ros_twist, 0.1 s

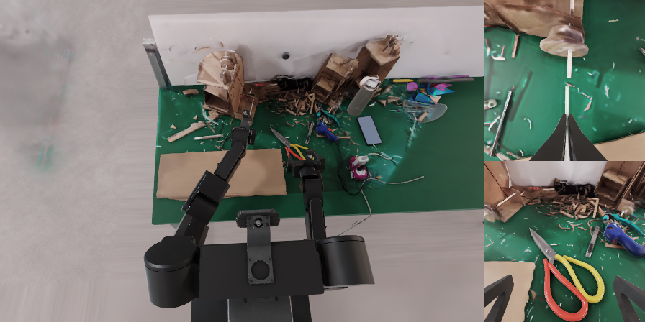R 440 -223 117, 92 1 -38, 2 -100 2, 100. L 575 5 59, 49 -11 -87, -21 -98 0, 2. Camera -40 44 1130, 42 -2 -91, -4 -100 0

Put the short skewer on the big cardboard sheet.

right_twist: {linear: {x: 0.000, y: 0.000, z: 0.000}, angular: {x: 0.00, y: 0.00, z: 0.00}}
right_gripper: {position: 0.099}
left_twist: {linear: {x: -0.093, y: 0.021, z: 0.021}, angular: {x: 0.00, y: 0.00, z: 0.00}}
left_gripper: {position: 0.000}
